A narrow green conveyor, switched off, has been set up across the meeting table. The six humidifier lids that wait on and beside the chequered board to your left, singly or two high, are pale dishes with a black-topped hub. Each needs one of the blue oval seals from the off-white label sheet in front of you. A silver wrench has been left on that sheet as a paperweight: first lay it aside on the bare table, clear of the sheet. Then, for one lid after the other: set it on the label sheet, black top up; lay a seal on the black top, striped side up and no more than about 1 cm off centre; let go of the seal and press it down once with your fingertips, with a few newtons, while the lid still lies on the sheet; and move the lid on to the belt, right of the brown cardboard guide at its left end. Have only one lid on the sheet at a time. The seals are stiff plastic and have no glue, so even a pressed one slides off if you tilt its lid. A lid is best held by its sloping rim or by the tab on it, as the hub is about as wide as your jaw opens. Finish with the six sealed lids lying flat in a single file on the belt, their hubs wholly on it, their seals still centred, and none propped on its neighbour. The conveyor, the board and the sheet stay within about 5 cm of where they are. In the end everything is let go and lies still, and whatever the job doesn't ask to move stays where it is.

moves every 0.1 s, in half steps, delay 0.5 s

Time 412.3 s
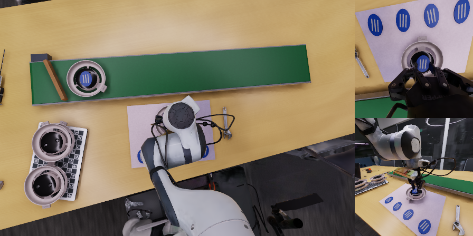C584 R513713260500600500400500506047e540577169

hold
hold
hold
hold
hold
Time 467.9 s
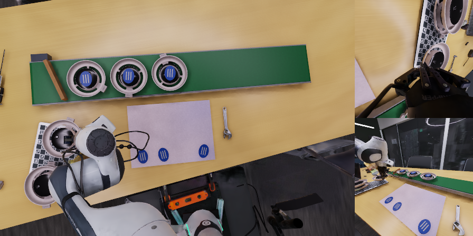C584 R426704242453588498412453499007e524584173

R676486513
R675486514
R673486516
R673488516
R672488518
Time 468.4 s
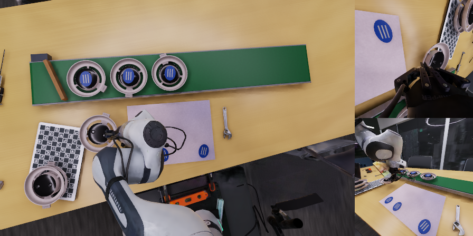C584 R460704247454589498411454499007e536577167

R672490518
R665492517
R658494516
R641502515501496496493
R625508515501496496493
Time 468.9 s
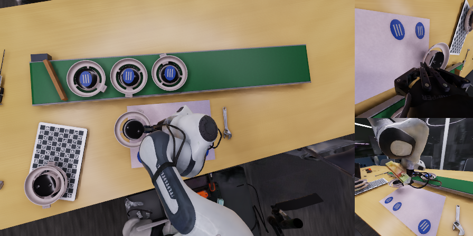C584 R493703252453588499412453500007e545574162

R597520515501496496493
R574534517499496494493
R546544517499496494493
R527550514498494493493
R517546517499496494493
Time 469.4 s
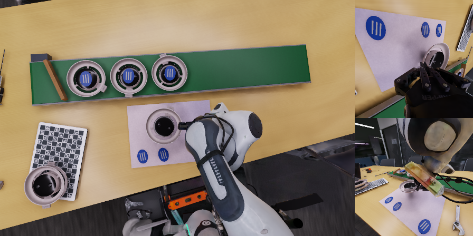C584 R523703255452588500412452500007e551574160

R512542520502498494493
R512538523504500495493
R512534526504500495493
R512526526505500494493
R512520526505500494493
